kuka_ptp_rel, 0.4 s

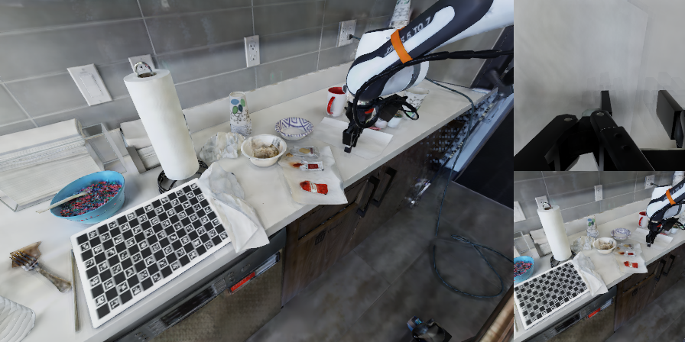R joints -6 25 -5 -110 1 135 -29, 610 -117 21, -1 -2 -100, -29 96 -2, 41. Camera 247 466 450, 67 -37 -65, -52 -85 -5

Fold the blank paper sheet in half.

PTP_REL {A1 -0.18, A2 0.65, A3 0.15, A4 -0.54, A5 0.22, A6 1.24, A7 -0.33}
GRIP(41.6)
